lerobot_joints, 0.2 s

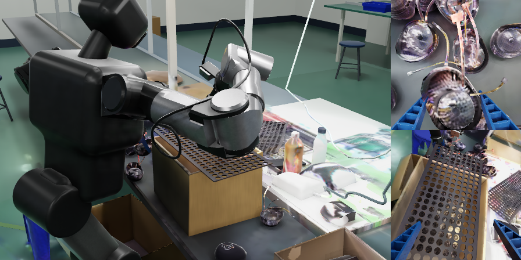R joints 11 -90 -38 -131 60 -63 37, 315 -193 368, 32 63 -71, 94 -13 31, 100. L joints -31 70 -41 -116 -125 -57 -122, 390 242 87, 39 -18 -90, -34 -94 5, 68. Camera -689 -1035 844, 68 63 -38, 68 -73 0
{"right_j1.pos": 10.7, "right_j2.pos": -89.6, "right_j3.pos": -37.8, "right_j4.pos": -131.2, "right_j5.pos": 59.5, "right_j6.pos": -62.8, "right_j7.pos": 37.3, "right_grip.pos": 99, "left_j1.pos": -30.6, "left_j2.pos": 70.0, "left_j3.pos": -41.3, "left_j4.pos": -116.0, "left_j5.pos": -124.8, "left_j6.pos": -57.2, "left_j7.pos": -121.7, "left_grip.pos": 67}

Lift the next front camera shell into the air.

{"right_j1.pos": 10.7, "right_j2.pos": -89.6, "right_j3.pos": -37.8, "right_j4.pos": -131.2, "right_j5.pos": 59.5, "right_j6.pos": -62.8, "right_j7.pos": 37.3, "right_grip.pos": 100, "left_j1.pos": -30.8, "left_j2.pos": 72.7, "left_j3.pos": -36.4, "left_j4.pos": -114.7, "left_j5.pos": -117.5, "left_j6.pos": -49.8, "left_j7.pos": -117.3, "left_grip.pos": 27}
